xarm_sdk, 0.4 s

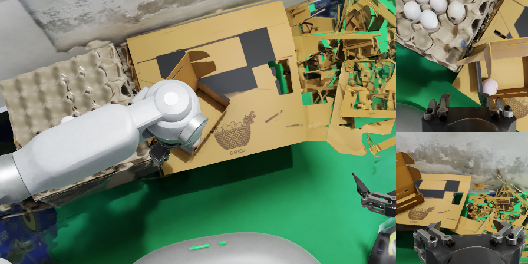R 298 -336 381, 78 21 -60, 25 -97 -1, 97. L 398 61 282, -1 5 -100, 67 -74 -5, 51. Camera 153 32 1382, 25 -3 -97, -12 -99 0
right.set_servo_cartesian([297.9, -335.7, 381.0, -179.3, -53.4, 14.0])
right.set_gripper_position(850)
left.set_servo_cartesian([398.4, 60.7, 281.5, -177.4, -1.7, 42.0])
left.set_gripper_position(453)

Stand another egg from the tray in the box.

left.set_servo_cartesian([387.8, 116.6, 279.0, -182.1, 0.1, 38.8])
left.set_gripper_position(456)
